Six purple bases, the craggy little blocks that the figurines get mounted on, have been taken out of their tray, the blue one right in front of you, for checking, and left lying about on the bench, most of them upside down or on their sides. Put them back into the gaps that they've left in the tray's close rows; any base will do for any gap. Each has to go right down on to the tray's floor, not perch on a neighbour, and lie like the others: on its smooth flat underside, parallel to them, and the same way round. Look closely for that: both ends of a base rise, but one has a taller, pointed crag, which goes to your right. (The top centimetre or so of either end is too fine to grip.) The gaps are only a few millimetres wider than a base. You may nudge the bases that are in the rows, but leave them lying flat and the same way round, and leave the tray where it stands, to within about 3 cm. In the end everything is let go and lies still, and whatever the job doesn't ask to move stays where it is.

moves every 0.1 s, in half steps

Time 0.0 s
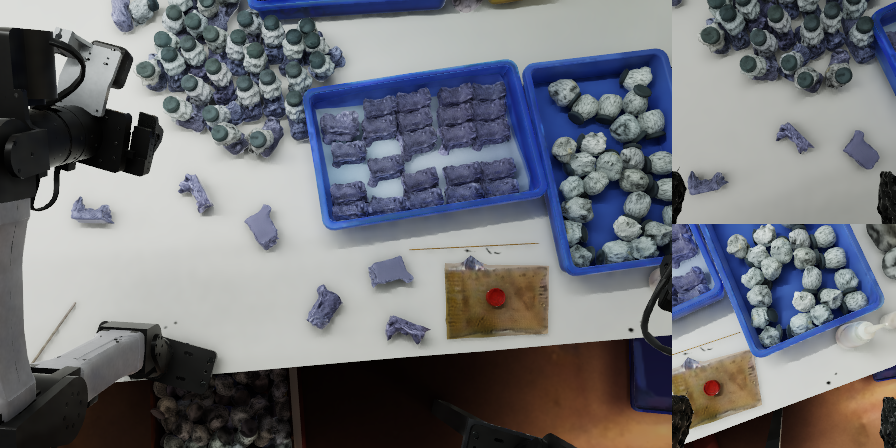C578 R603666273513586549596501471094 L432668319515589543596498471094

L494504503498492498460
L489510508497484494460
L477524511493470491473
L466540517488456488492
L460550520486448486500
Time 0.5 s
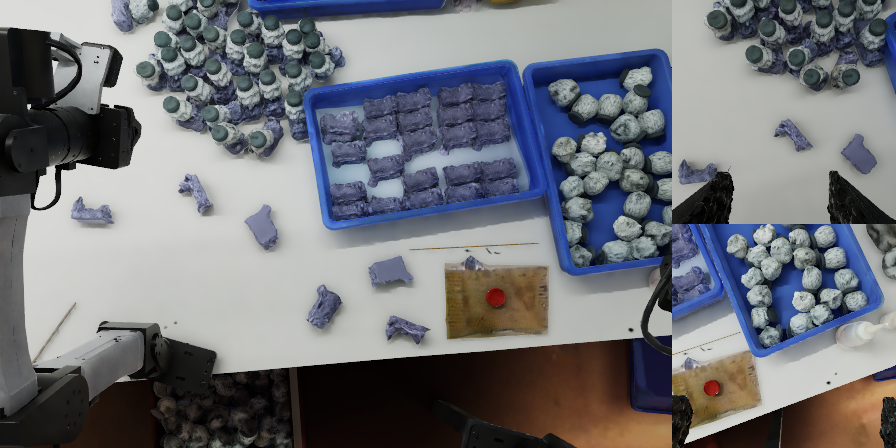C578 R603666273513586549596501471094 L429672319513590541598493484048

L459552522484446486500
L456554518484444486500
L456554516486444488500
L455556510486442488500
L455554510486442490500
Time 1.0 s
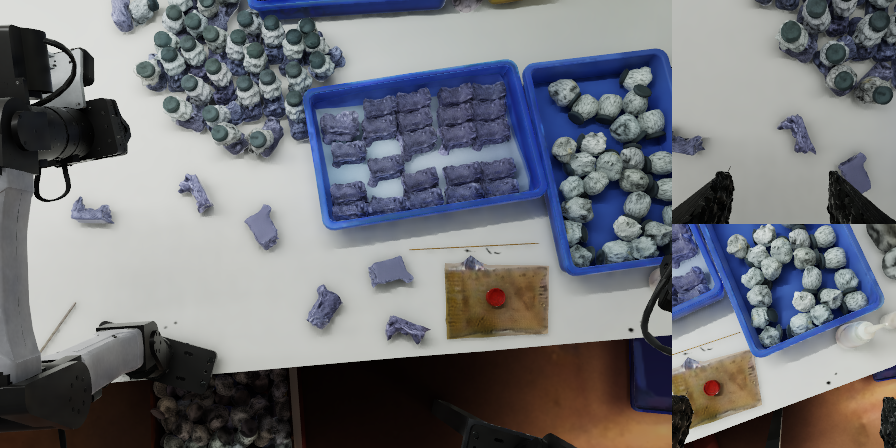C578 R603666273513586549596501471094 L423682320509593535598485514048

L453556509486442490500
L452556505486442490500
L453558499486442490500
L455556496486442490500
L455558494485442492500
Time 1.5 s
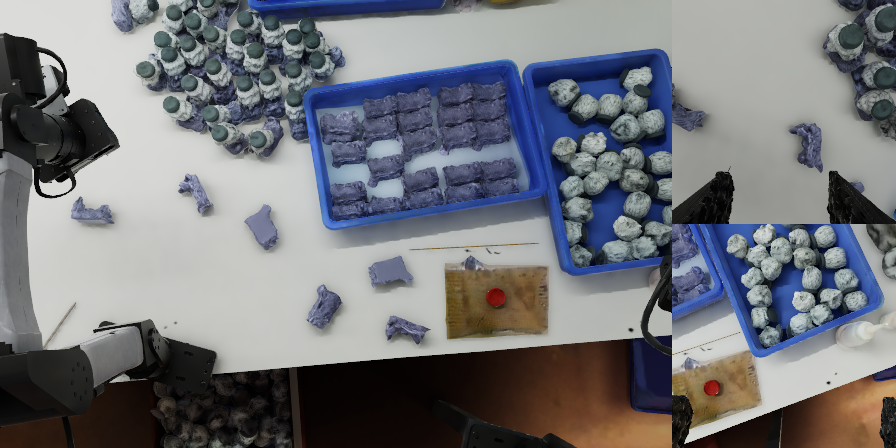C578 R603666273513586549596501471094 L415692319505596528586482547048

L454558492485442492500
L456560488485442492500
L455558484485442494500
L457558480485440494500
L458558478485440494500
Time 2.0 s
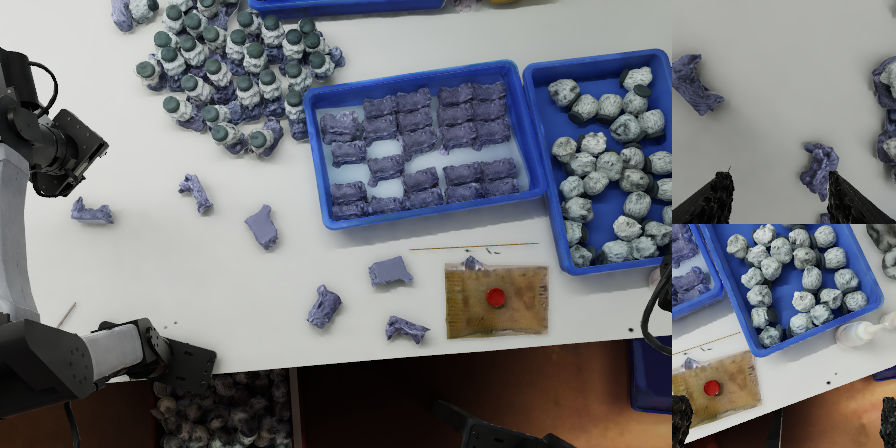C578 R603666273513586549596501471094 L408703316503598520564483575048

L460558473485440494500
L462558471483442496500
L463558469483442496500
L465558465483442496500
L467556464484444498500
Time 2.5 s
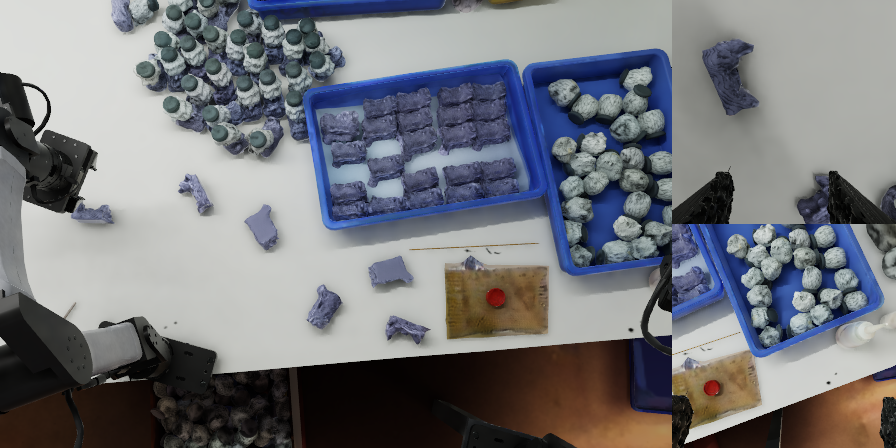C578 R603666273513586549596501471094 L401714310502599512531488594048

L469550466484450498500
L476540473488460500500
L482536476488470500500
L487534478490478501500
L489532477490484499500
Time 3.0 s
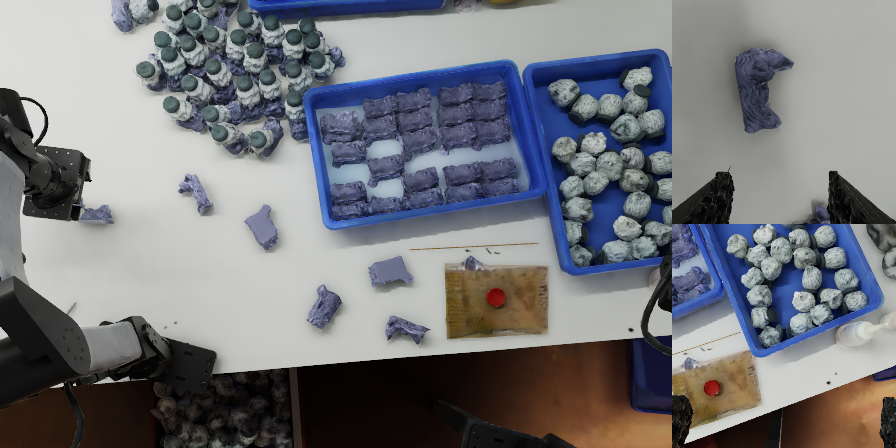C578 R603666273513586549596501471094 L399721307501600508512492599048

L491530477490486499500
L491526479490488501500
L495526479488490500500
L497526476488492500500
L497524476488494500500
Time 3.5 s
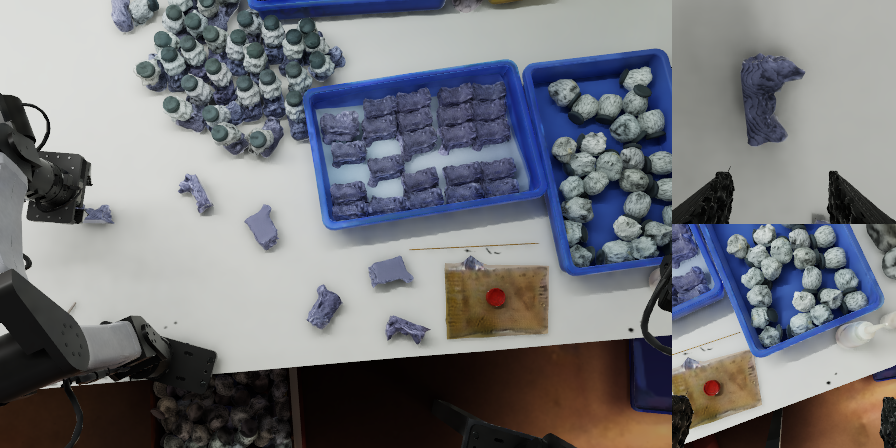C578 R603666273513586549596501471094 L398724306501600507508493599048

L497518476488496500500
L495514479490496499500
L495512480490496499500
L497510480490496501500
L499510480490496499500
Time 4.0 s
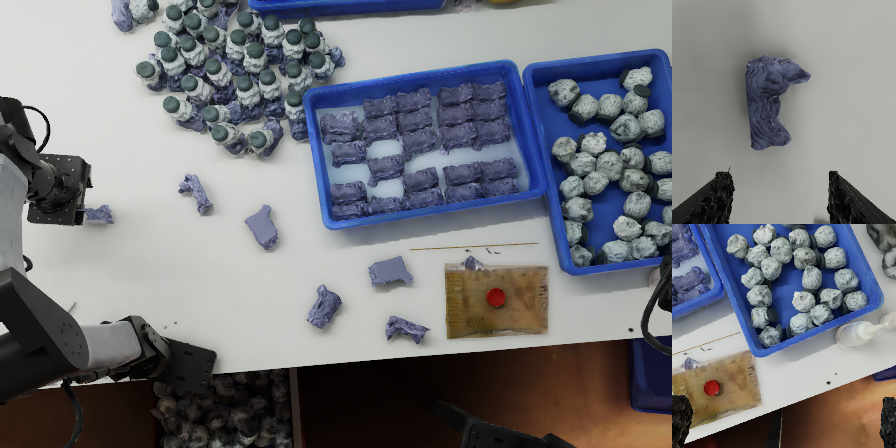C578 R603666273513586549596501471094 L398725306501600507507493600048

L499510480490496499500
L499510482490498499500
L500506484492498499500
L500502488494498501500
L503500490
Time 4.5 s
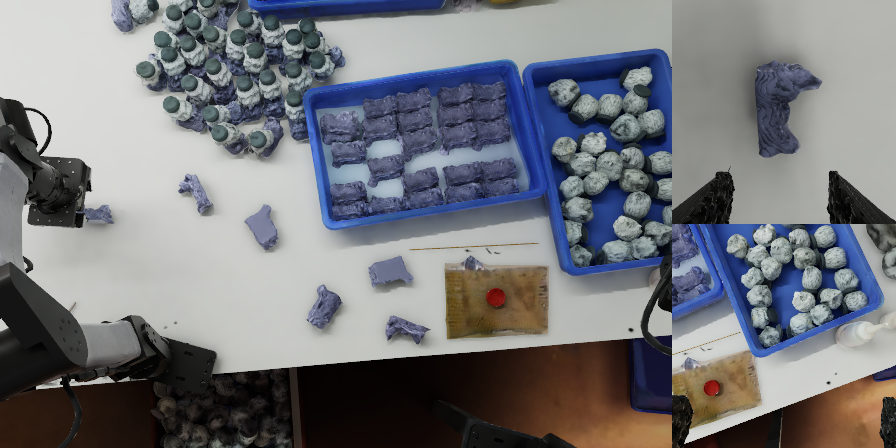C578 R603666273513586549596501471094 L397726305501600504506496600048

L505500489
L505500491
L503498495
L502496498
L502498500
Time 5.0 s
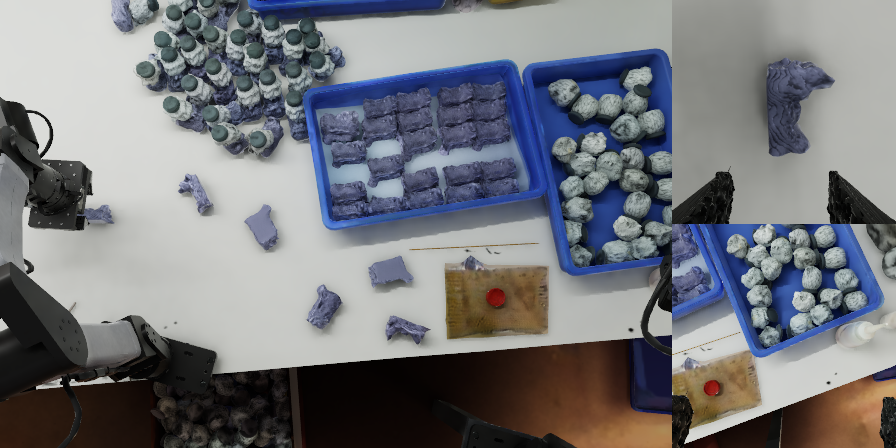C578 R603666273513586549596501471094 L397726303501600502505498600048

hold
L500498502
L500496502
hold
L500498502
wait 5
L499506508504502501500
L496514513506502501500
L496530515506502501500
L493542521508502503500
L493548523508502503500
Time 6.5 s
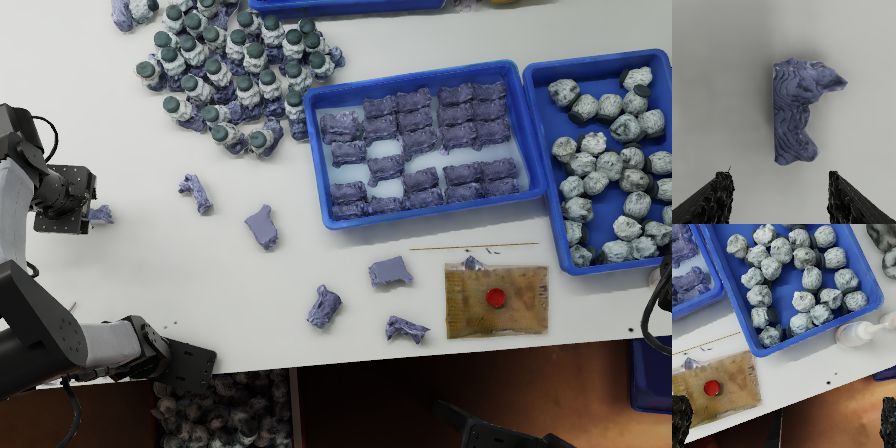C578 R603666273513586549596501471094 L398730302501600502505498600048

L491548523507502503500
L491544523507502503500
L491540520
L492536517504502501500
L492532515
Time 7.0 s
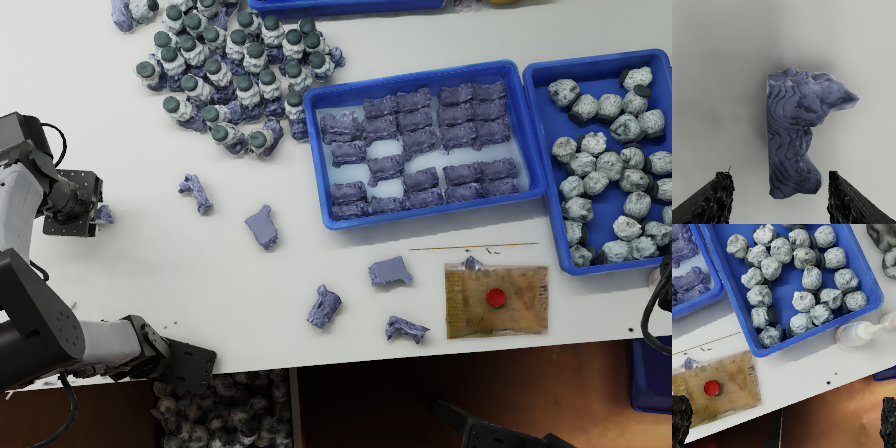C578 R603666273513586549596501471094 L398736303501600503505497600048

L494532515
L495530509500502500500
L499528506
L497524507
L497520508
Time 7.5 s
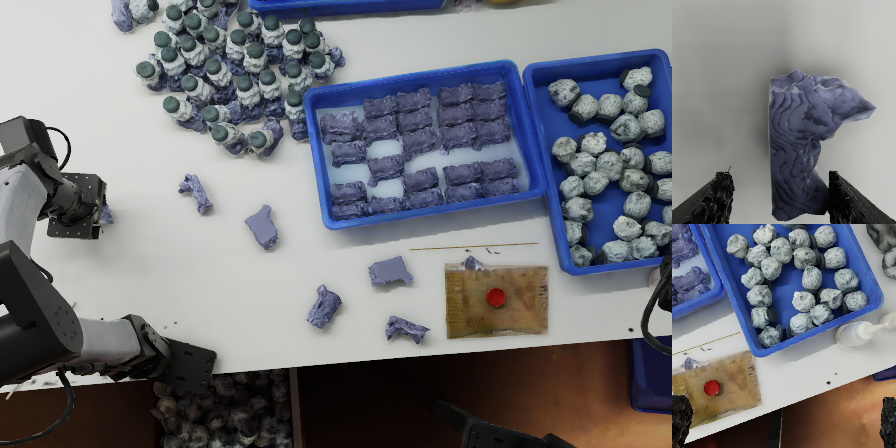C578 R603666273513586549596501471094 L398738302501600502505498600048

L495516511
L495514511
L495514511
L495514509
L495512509
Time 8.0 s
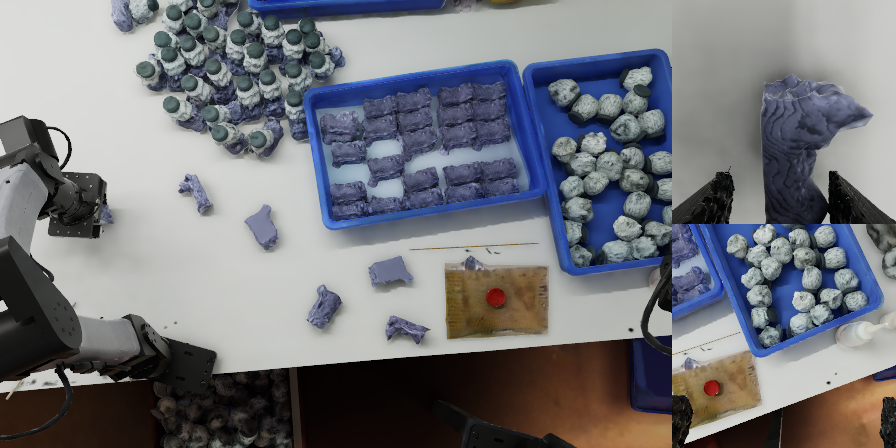C578 R603666273513586549596501471094 L398739303501600502505498600048

L497508507
L499504504
hold
hold
hold
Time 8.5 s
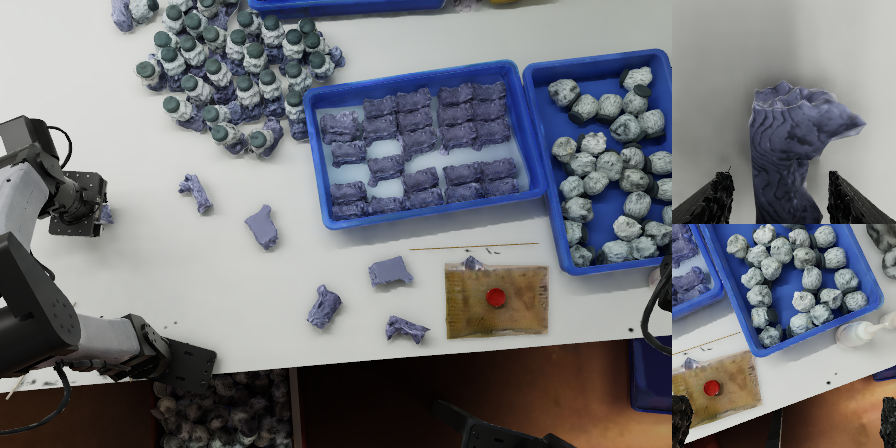C578 R603666273513586549596501471094 L398740304501600503506497600048

hold
L500500498498500498462
L500500498498500498462
L500500498498500498482
L502498500498500498494
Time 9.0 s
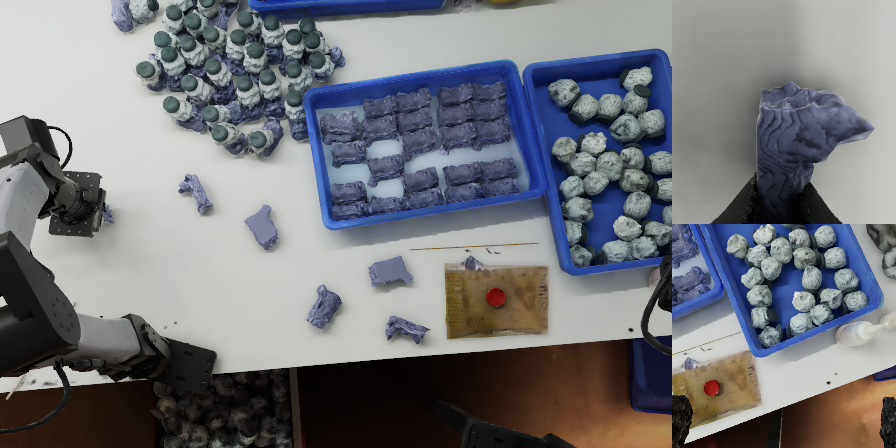C578 R603666273513586549596501471094 L398741304501600503506497600016

L502498500500500500494
L502498500500500500494
L500498500498498498504
hold
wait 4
R492502511502492502460 L500482500502500502500
